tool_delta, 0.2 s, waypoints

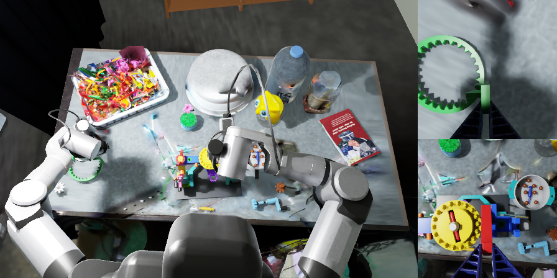R 78 985 379, -2 92 40, 100 -1 8, 13. L -415 1202 460, -11 96 27, 91 0 40, 9. Camera 1326, 2 91 40, 100 -2 0

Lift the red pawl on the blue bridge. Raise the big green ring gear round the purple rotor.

R519501493500501500492 L506502485500500500491
